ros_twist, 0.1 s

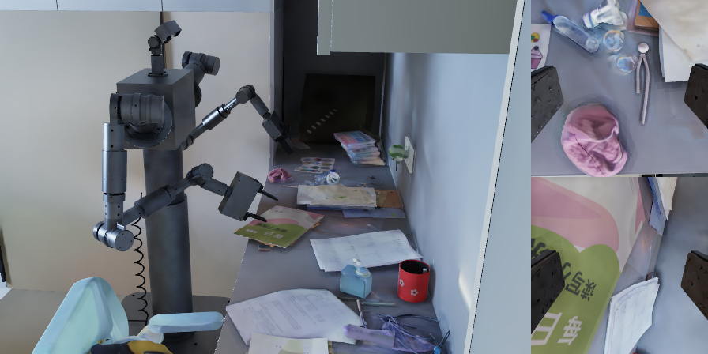R 332 -38 83, 79 37 -49, 45 21 87, 77. L 377 433 163, 59 -1 -81, -2 -100 0, 78. Camera 516 -1836 860, -10 93 -34, 99 11 0

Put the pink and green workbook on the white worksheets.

right_twist: {linear: {x: -0.004, y: -0.008, z: -0.004}, angular: {x: 0.04, y: -0.03, z: 0.02}}
right_gripper: {position: 0.078}
left_twist: {linear: {x: 0.000, y: 0.000, z: 0.000}, angular: {x: 0.00, y: 0.00, z: 0.00}}
left_gripper: {position: 0.078}
